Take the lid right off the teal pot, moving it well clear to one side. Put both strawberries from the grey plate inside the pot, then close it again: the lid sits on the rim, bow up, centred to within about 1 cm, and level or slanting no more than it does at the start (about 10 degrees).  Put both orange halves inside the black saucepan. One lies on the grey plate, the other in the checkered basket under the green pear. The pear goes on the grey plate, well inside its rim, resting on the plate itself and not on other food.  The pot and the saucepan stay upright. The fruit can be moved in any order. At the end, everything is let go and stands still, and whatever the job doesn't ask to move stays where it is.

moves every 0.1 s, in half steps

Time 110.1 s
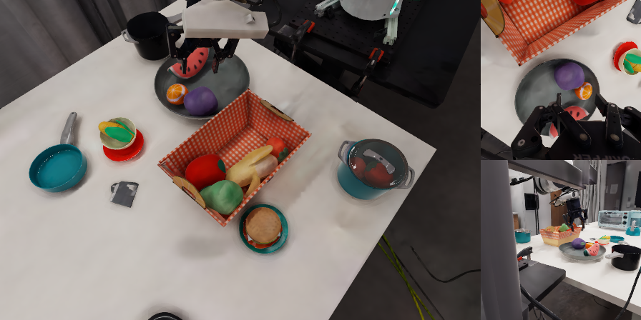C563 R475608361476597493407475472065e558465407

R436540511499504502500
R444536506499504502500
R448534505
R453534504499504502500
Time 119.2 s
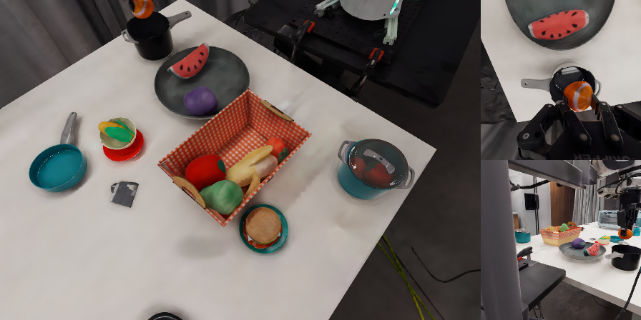C563 R437604412497600498421496439044e536473425

R488506524504494495490
R487506527504494495490
R487506529504494493490
R487506529504496493490
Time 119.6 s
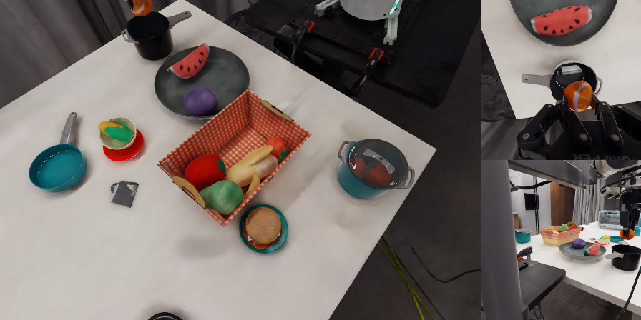C563 R435604414498600498423497437044e535473426

R490506526504496495490
R492508520503498497490
R495508515
R498508512
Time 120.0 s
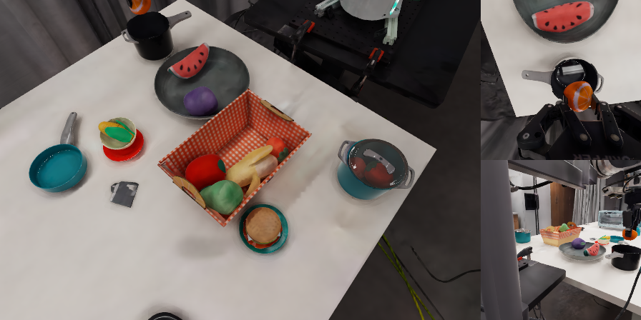C563 R434604416499600498423498436044e535474426

R498506512
R498506512
R497506510
R497504510
R498502508
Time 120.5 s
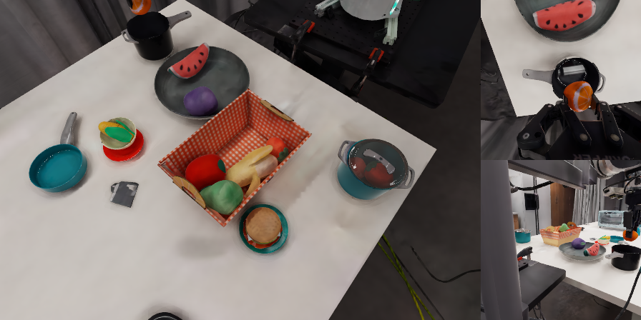C563 R434604416500600499423499436044e534475426

R499500504
hold
hold
hold
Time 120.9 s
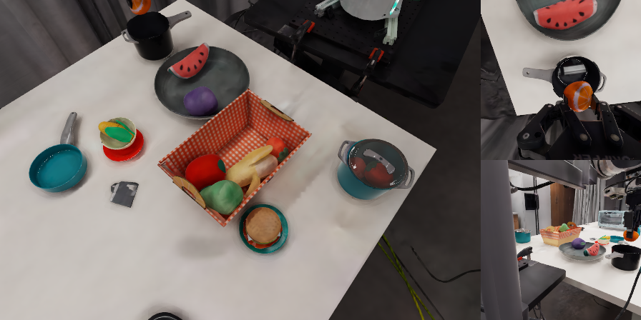C563 R434605417500600500424500435044e533475426

hold
R492518498
R480538496
R480560496
R480578496
R482584498
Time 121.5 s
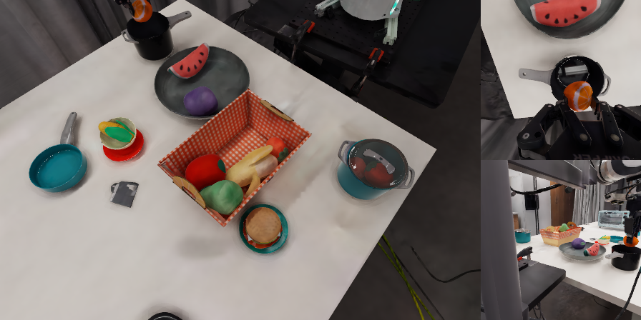C563 R433612417501600500424501435044e530479426

R482580498
R482566498
R482552498
R482538498
